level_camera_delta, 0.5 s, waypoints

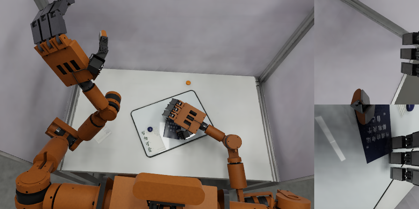R 136 1186 428, 6 100 3, 12 2 -99, 67, tips -133 -46 137, -167 -121 131, -145 -151 129, -122 -178 117. L -212 576 544, 33 37 87, -89 -18 41, 100, tips -132 47 138, -192 158 118, -169 189 118, -140 213 106. Camera 1214, 2 91 42, 100 -2 0

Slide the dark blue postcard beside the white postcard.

R498504495499479501499t500500500i500500498m500500500r500500500 L500500500500500500499t500500500i500500500m500500500r501500500
